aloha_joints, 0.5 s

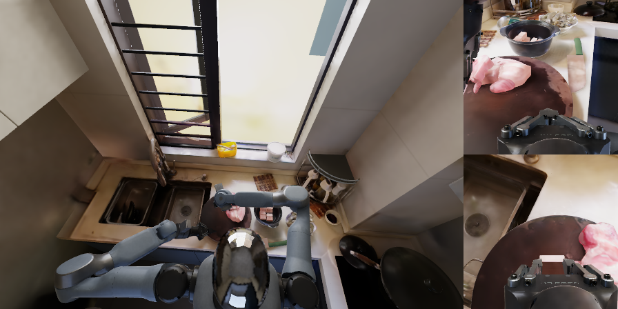R joints -150 -81 106 95 149 -20 66, 463 122 301, 31 13 -94, 40 -92 1, 31. L joints 137 -4 -70 -127 -45 5 27, 286 130 311, 24 -75 -61, -95 -31 0, 0. Camera -56 25 1433, 64 4 -76, 8 -100 2
[2.390, -0.070, -1.218, -2.225, -0.788, 0.085, 0.471, 0.00, -2.623, -1.413, 1.854, 1.649, 2.600, -0.352, 1.160, 0.31]

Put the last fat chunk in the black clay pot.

[2.390, -0.070, -1.218, -2.225, -0.788, 0.085, 0.471, 0.00, -2.581, -1.361, 1.884, 1.707, 2.664, -0.335, 1.209, 0.28]
